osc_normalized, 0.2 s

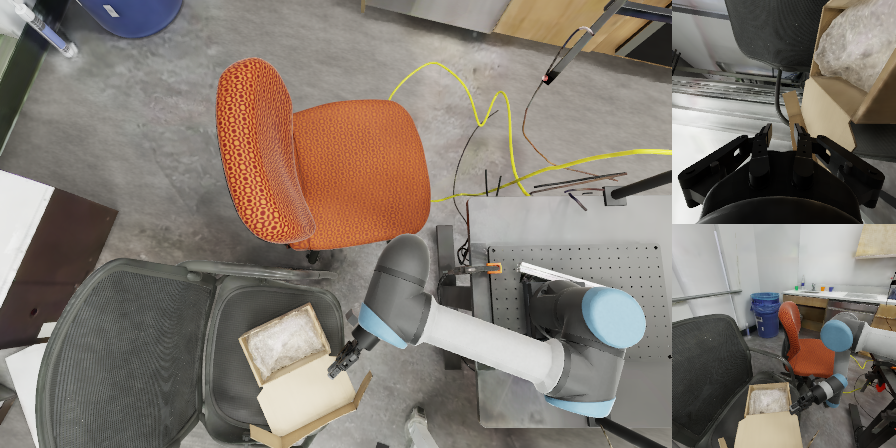R 574 162 656, 71 70 -5, 4 -11 -99, 36. Camera 557 -74 1868, 0 -15 -99, -100 2 0

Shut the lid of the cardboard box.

[-0.035, -0.057, -0.034, 0.036, 0.008, -0.005, 0.15]
